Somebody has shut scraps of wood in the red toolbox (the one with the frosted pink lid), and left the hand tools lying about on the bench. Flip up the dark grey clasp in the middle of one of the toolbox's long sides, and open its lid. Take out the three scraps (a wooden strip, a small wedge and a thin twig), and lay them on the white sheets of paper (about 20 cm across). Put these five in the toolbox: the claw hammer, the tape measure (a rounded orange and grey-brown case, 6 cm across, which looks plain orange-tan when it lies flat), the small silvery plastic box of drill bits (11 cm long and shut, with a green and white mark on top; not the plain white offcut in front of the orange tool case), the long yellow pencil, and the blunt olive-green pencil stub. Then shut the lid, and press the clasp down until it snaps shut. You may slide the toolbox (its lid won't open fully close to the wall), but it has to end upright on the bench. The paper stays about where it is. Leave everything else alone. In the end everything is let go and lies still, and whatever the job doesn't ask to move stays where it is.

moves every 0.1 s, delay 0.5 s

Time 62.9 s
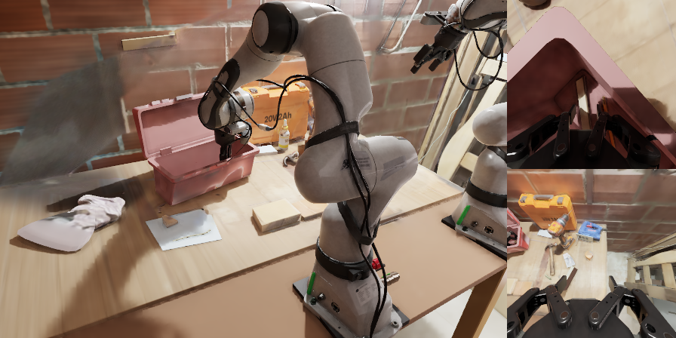C529 R642565544477587543589501546090e697522403 L473655531501600504492504400049e523520446

L500503502501500499481
L500502502500501500481
L500502502500501500481
L500502502
L500502502
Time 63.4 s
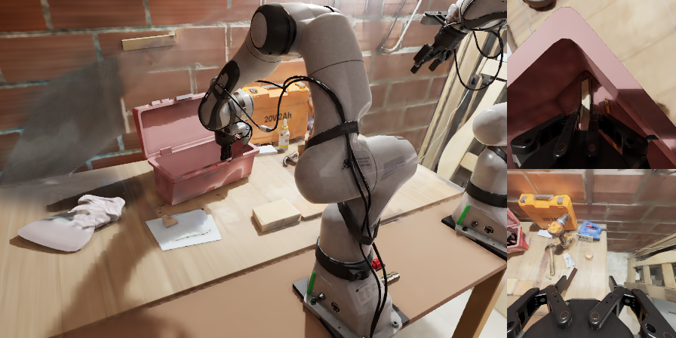C529 R642565544477587543589501546090e697522403 L474655532503600505493505400019e523521446

L500502502
L499487501
L499472500
L498446498
L497421495
L494403485
L492395473500499501490
L486414444499494502490
L483437417497490502490
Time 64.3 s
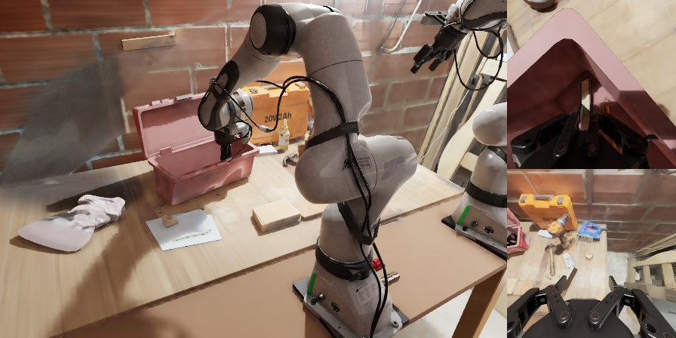C529 R642565544477587543589501546090e697522403 L474654533503600505494505400019e523520445

L481464396496486502490
L484481385496484501490
L488494384497482501490
L490502387498482501490
L491514392498482502490
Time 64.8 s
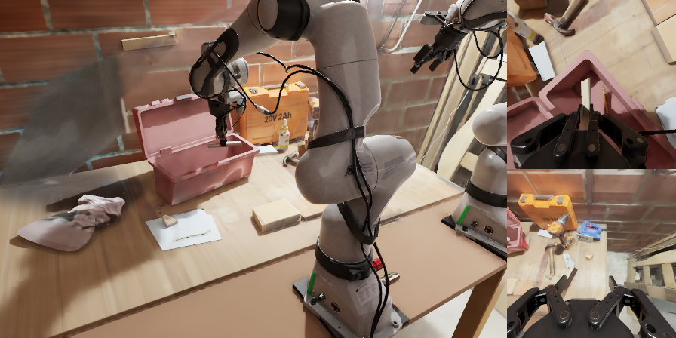C529 R642565544477587543589501546090e697522403 L470625530504600509496509401019e526510432

L492524396498482502490
L493535402498482501490
L494542407499482501490
L496545414499484501490
L497545421499485501490
